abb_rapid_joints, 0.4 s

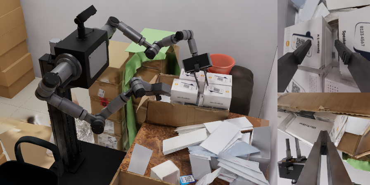R joints 146 -103 -109 -77 33 84 126, 495 67 234, 43 67 -61, -88 17 -44, 0. L joints -152 -92 116 -67 -35 87 58, 668 182 273, 43 -43 -79, -90 -10 -43, 47. Camera 872 -1473 1331, -28 78 -56, 94 34 0
T_ROB_R: MoveAbsJ [145.6,-103.1,-108.8,-76.8,33.3,84.1,125.5], vmax, fine, tool0;
T_ROB_R: g_MoveTo 0.0;
T_ROB_L: MoveAbsJ [-151.7,-92.5,115.6,-67.0,-35.0,87.4,58.0], vmax, fine, tool0;
T_ROB_L: g_MoveTo 47.5;

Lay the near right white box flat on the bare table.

T_ROB_L: MoveAbsJ [-148.5,-92.1,116.0,-75.0,-34.6,91.8,54.6], vmax, fine, tool0;
T_ROB_L: g_MoveTo 48.3;
